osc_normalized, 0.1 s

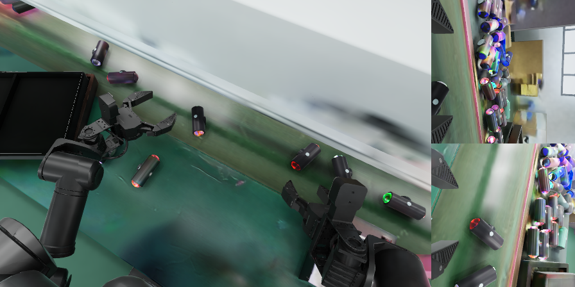R 433 -125 137, 62 31 -72, 36 -93 -9, 76. L 483 343 125, 93 -25 -28, -26 -97 1, 108. Camera 178 -1 780, 36 20 -91, 49 -87 0

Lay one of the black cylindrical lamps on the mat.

[0.053, 0.008, -0.051, -0.007, 0.088, -0.081, -0.41, 0.000, 0.000, 0.000, 0.000, 0.000, 0.000, -1.00]
